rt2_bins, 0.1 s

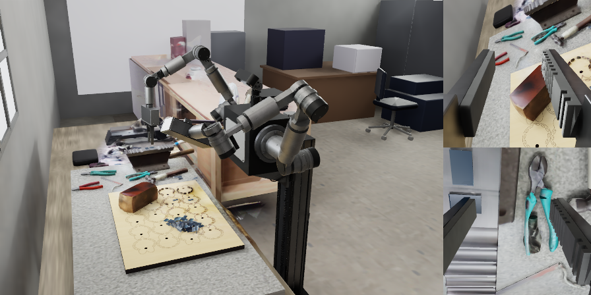R 463 -427 165, 5 8 -100, -13 99 7, 44. L 490 200 388, 16 -92 -35, -88 2 -47, 28. Base. Head 0 51. Camera 796 1513 835, -33 -88 -34, -94 35 0

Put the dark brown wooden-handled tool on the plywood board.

0 131 145 120 135 121 134 132 128 128 128 128 128 128 183 128 128 128 128 128
